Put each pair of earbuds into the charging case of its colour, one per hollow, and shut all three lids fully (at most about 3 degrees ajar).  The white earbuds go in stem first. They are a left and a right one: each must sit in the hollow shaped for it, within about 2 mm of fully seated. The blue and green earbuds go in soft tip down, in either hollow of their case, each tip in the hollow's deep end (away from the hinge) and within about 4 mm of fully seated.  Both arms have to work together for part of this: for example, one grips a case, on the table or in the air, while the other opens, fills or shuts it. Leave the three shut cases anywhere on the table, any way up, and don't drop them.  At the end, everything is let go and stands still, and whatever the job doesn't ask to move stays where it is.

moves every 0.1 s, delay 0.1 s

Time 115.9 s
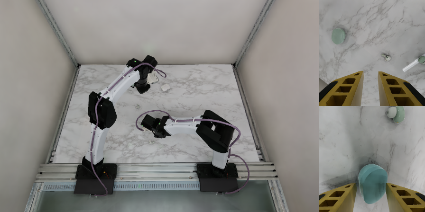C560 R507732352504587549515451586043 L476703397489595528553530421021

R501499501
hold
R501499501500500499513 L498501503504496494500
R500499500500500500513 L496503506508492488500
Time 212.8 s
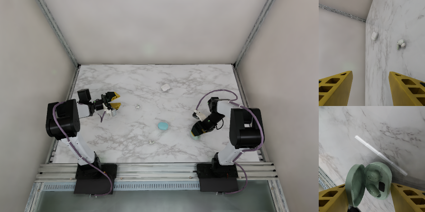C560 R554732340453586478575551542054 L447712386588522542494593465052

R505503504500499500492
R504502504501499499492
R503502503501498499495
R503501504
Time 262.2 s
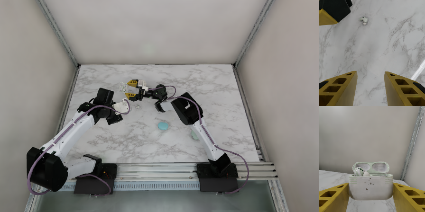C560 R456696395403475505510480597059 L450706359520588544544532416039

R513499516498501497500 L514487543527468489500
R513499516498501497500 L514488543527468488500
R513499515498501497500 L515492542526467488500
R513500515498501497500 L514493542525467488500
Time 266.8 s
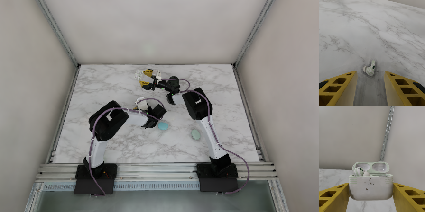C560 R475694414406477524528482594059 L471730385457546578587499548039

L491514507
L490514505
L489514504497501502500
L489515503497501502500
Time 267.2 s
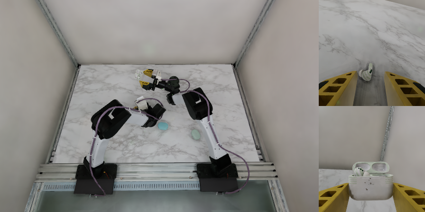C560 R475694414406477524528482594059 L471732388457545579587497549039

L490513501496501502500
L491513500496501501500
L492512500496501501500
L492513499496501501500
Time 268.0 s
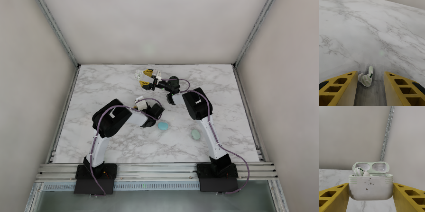C560 R475694414406477524528482594059 L470733390457543579587497549036

L493511497495501501500
L493511497495501501500
L494511497496501501500
L497508498497501500500
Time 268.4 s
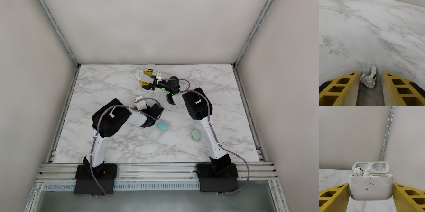C560 R475694414406477524528482594059 L468735389457544578587499549032

L500504499
L501500500499500499495
L501500500499500499495
L501500500499500499492
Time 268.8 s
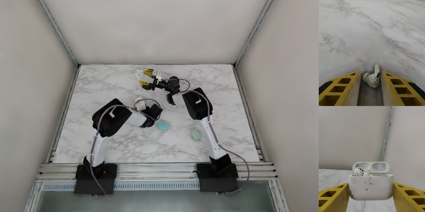C560 R475694414406477524528482594059 L468736389457546578588500548029

L501500500499500499494
hold
hold
hold
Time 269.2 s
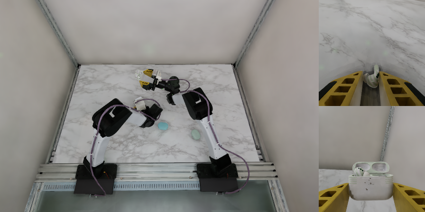C560 R475694414406477524528482594059 L467736389457546578587500548022

hold
L502500500500500499495
L502500500500500499495
L501500500500500499492
L501500500500500499495
L501500500500500500495
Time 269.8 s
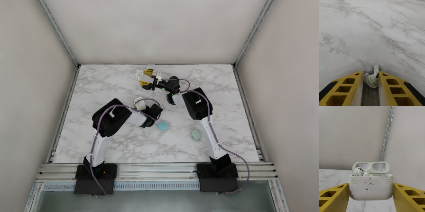C560 R475694414406477524528482594059 L468736389457546578587500549021

L501500500500500500506
hold
hold
hold
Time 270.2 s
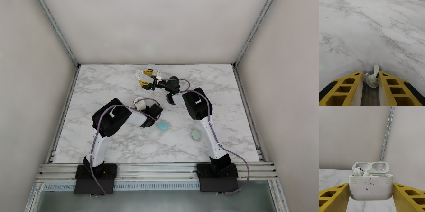C560 R475694414406477524528482594059 L468736389457546578587500549021

L500494499
L499489499
L491481493496497494500
L484474487493493488500
L478466484492489483500
L476462485493486481500
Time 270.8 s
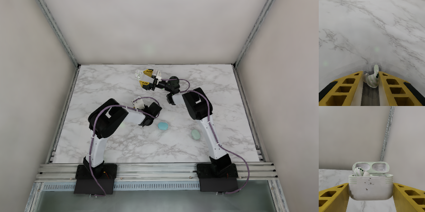C560 R475694414406477524528482594059 L466734387459555573586497551021

L477459485492485481500
L478458485491485481500
L479458484491485481500
L479460484491486481500
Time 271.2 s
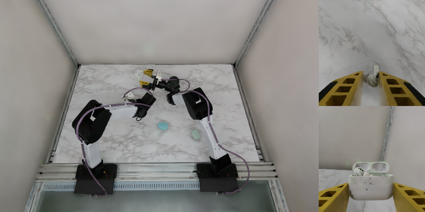C560 R475694414406477524528482594059 L460723384463570561576485563021

L481462484490486481500
L483463484490487481500
L485463486490487481500
L487464486491487481500
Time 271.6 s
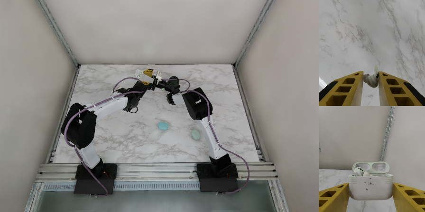C560 R475694414406477524528482594059 L456713381472584547562478576021

L488467486491487480500
L490469486491487479500
L491469487491487479500
L492467488491488479500
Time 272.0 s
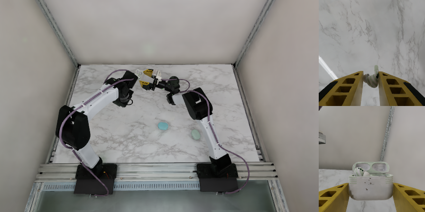C560 R475694414406477524528481594059 L453706379485593533545476586021

L493467489492488479500
L494470488491488479500
R498503494498493499500 L495473488491488479500
R496505488495486498500 L496476489491488479500
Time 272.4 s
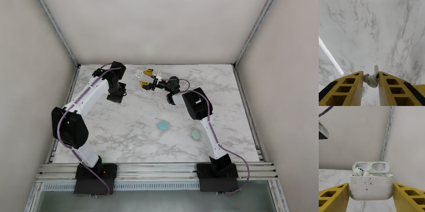C560 R475694414406477524528481594059 L450698379502597523526477594021

R489509478493479498500 L498480490490488479500
R484512471492476498500 L499484491490488479500
R479519465491476498500 L500489492490489480500
R475532462489477496500 L501495494489490481500
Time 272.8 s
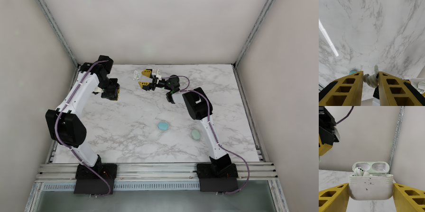C560 R474691410403477512516483597059 L448691377519597517510481598021

R474539465489480495500 L502498495491493485500
R472538463490483495500 L503498497492493485500
R473533463491485496500 L502498497493493485500
R476529466492487497500 L501498498493492485500
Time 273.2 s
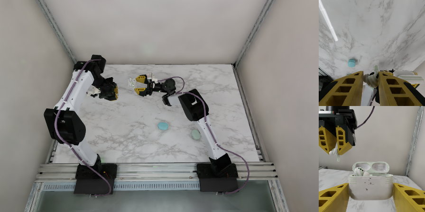C560 R466694398403478495497489599059 L448690376535593510497490599021

R475530464492489496500 L501500499493492485500
R475533464491490496500 L502502499493492485500
R477534465491492495500 L502504499493493485500
R481531469491493495500 L503507498494495489500
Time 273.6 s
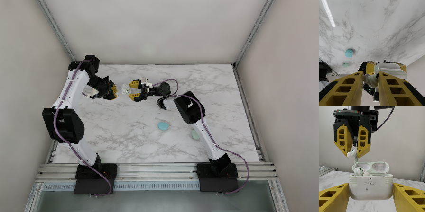C560 R458694387404477485487490599059 L447689377548587510487496599021

R485528475492495495500 L504510498495498494500
R489522482493497496500 L504510498497500497500
R490517485494498497500 L504509499
R490513486495499498500 L503509500
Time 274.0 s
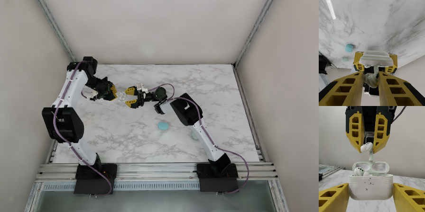C560 R454698379404479481481495598059 L448689376553584508483502599021

R492510489496499499500 L503509501
R493507491497500499500 L503508501
R494505492 L503509501
R495506492497500499500 L503508502
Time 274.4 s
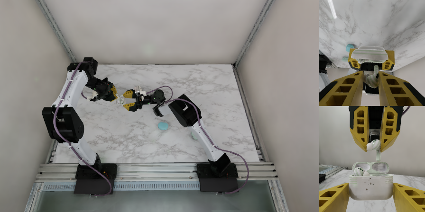C560 R452700376404480480480497598059 L448690376553584507483503598021

R495503494 L503509502
R496500497 L503509503
R497500499 L502509503
R498500499 L502507503
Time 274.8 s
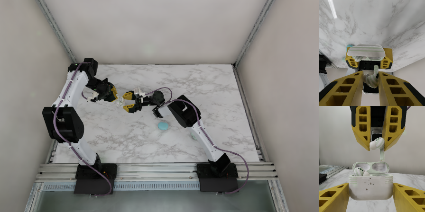C560 R451701374404480480479499598059 L448691376553584507483503598021

R498500499 L502507502
R498500499 L502507502
R498500498 L502506502
R498500499 L502504502
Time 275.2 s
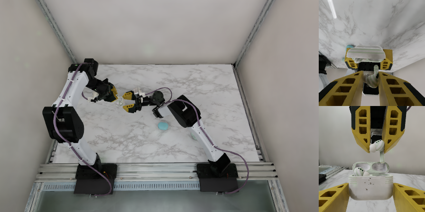C560 R451701374404480480480499598059 L448692376553584507483503598021

L502503502
L502502501
L502502500
hold
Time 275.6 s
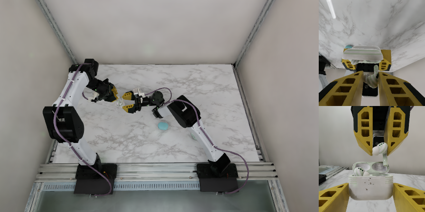C560 R451701374404480480480499598059 L448693376554584507483502598021

hold
hold
hold
L500501499501499500500
L500502499
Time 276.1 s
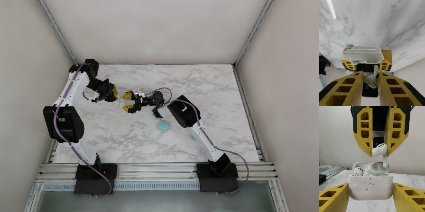C560 R451701374404480480480499598059 L448693376554584507483502599021

L500501499502498501500
L500497500503498501500
L500496501504498501500
L500495501504498501500
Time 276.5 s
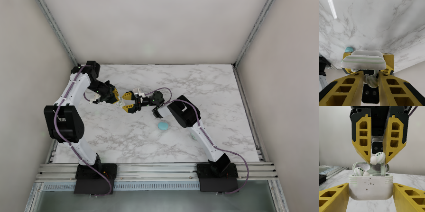C560 R451701374404480480480499598059 L449696376554584506483504598021

L500495501504499501500
L500496501504499501500
L501496502504499501500
L502497502504499501500
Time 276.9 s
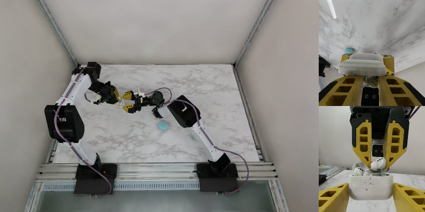C560 R451701374404480480480499598059 L449698376554584506483504598021

L502497502503498501500
L501497502503498501500
L500497502503498501500
L498497502503499501500
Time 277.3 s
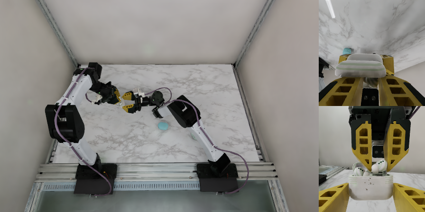C560 R451702374404480480480501598059 L450699377554584508482503598021

R501498499 L498497501
R501497499 L498498501
R501497499 L498498500
R501497499 L498498500
R500497498 L498498500
R500497498 L498498500
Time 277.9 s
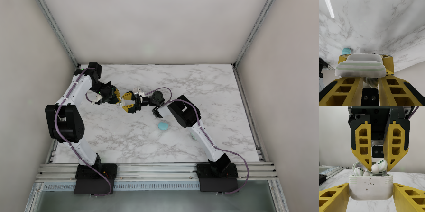C560 R451702374404481481480501598059 L450699377554584508482503598021

R500497498 L498497500
R500498498 L498498499
R500498498 L498498500
R500498499 L498498500
R500498499 L498498500
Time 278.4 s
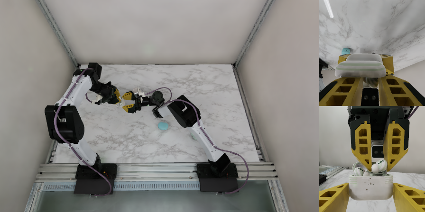C560 R451702374404480480480500598059 L450699377554584509482501598021

L498499500
hold
hold
hold
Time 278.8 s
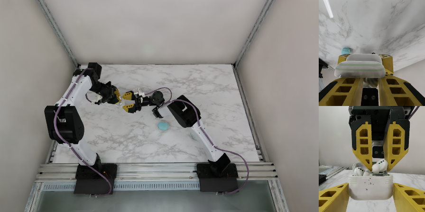C560 R451701374404480480480500598059 L450698377554583510481501598021

L500500501
L502499501500500500500
L502500501
L502500501
L501500501500500500514
L501500501
L502500501500501500496
L502500499499501499492
